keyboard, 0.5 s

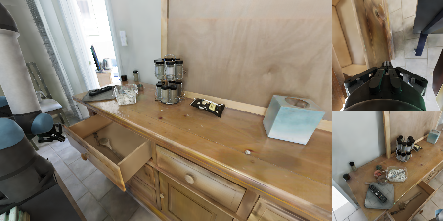R -585 477 574, 30 90 32, -63 44 -65, 1. Camera 337, -1 48 88, 100 2 0

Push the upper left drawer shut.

> d14 f5 w21 l1 x1
